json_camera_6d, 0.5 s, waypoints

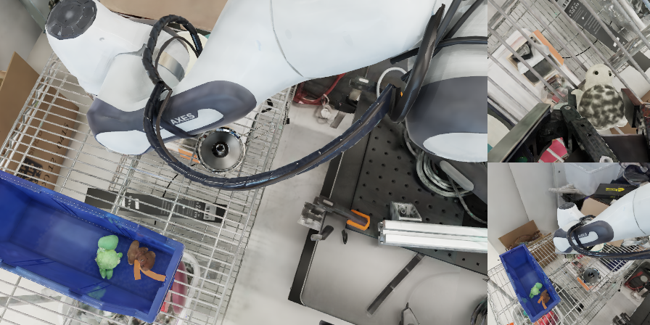R -216 -80 805, -1 30 95, -87 48 -15, 49. Camera 758, 0 -29 -96
{"arm": {"position": [-0.216, -0.080, 0.805], "rotation": [0.501, 0.827, -0.255, -0.866, 0.476, -0.153], "gripper": 0.049}}

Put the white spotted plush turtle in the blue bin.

{"arm": {"position": [-0.214, -0.079, 0.804], "rotation": [0.500, 0.826, -0.260, -0.866, 0.478, -0.146], "gripper": 0.009}}
